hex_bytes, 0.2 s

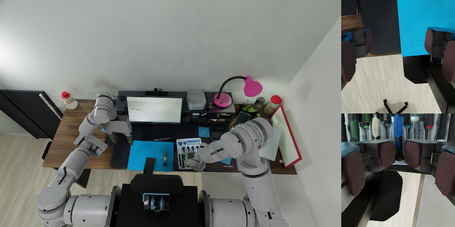R 174 1299 467, -1 98 18, 100 0 4, 18. L -294 1127 551, 0 100 0, 99 0 -16, 96. Camera 1334, 1 82 57, 100 -1 0

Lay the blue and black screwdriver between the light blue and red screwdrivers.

800800800800800800D318008008008008008000B9
